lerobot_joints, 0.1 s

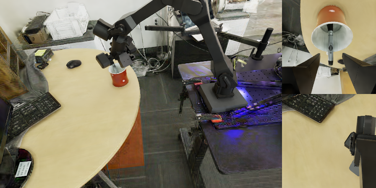R joints -23 119 89 -32 19 -151, 442 -245 130, 29 -47 -84, 83 55 -2, 48. Camera 335 457 574, 0 -71 -70, -99 9 -10
{"j1.pos": -22.6, "j2.pos": 119.2, "j3.pos": 89.3, "j4.pos": -31.7, "j5.pos": 18.5, "j6.pos": -151.0, "grip.pos": 56}

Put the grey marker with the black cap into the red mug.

{"j1.pos": -22.1, "j2.pos": 117.8, "j3.pos": 90.1, "j4.pos": -34.2, "j5.pos": 18.8, "j6.pos": -150.4, "grip.pos": 71}
